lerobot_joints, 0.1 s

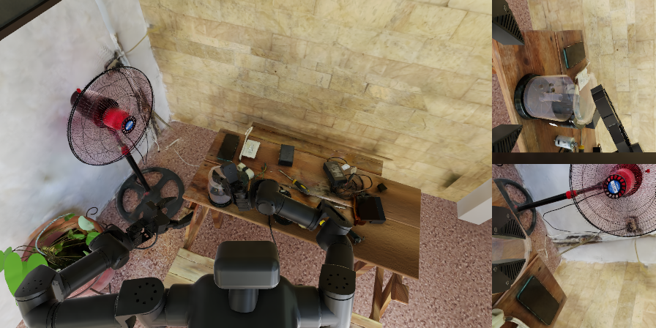R joints -57 -24 64 -105 -82 34 -48, 561 110 189, 73 46 -51, 51 -86 -3, 26. L joints -80 98 -115 -124 64 -8 -6, 423 247 140, 70 -58 -42, -64 -77 0, 99. Camera -98 0 1244, 55 -1 -83, 0 -100 1
{"right_j1.pos": -56.5, "right_j2.pos": -23.7, "right_j3.pos": 63.9, "right_j4.pos": -104.7, "right_j5.pos": -82.2, "right_j6.pos": 34.4, "right_j7.pos": -48.1, "right_grip.pos": 24, "left_j1.pos": -80.0, "left_j2.pos": 98.1, "left_j3.pos": -114.6, "left_j4.pos": -124.3, "left_j5.pos": 63.9, "left_j6.pos": -8.5, "left_j7.pos": -6.0, "left_grip.pos": 91}

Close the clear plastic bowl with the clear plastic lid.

{"right_j1.pos": -55.4, "right_j2.pos": -23.8, "right_j3.pos": 65.0, "right_j4.pos": -104.9, "right_j5.pos": -80.1, "right_j6.pos": 33.1, "right_j7.pos": -46.8, "right_grip.pos": 0, "left_j1.pos": -80.0, "left_j2.pos": 98.1, "left_j3.pos": -114.6, "left_j4.pos": -124.3, "left_j5.pos": 63.9, "left_j6.pos": -8.5, "left_j7.pos": -6.0, "left_grip.pos": 91}
